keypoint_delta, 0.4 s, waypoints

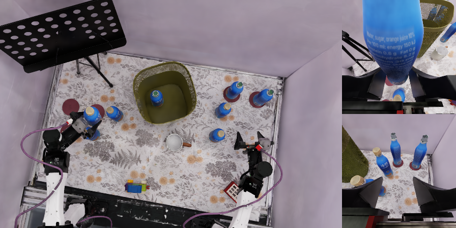R 337 1332 100, -4 19 98, 100 7 2, 86. L -309 1237 160, 69 23 69, 69 9 -72, 52. Camera 1547, 0 99 14, 100 0 0

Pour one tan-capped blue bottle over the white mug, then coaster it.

R532515623600506528594492440 L428551550381465608420468522
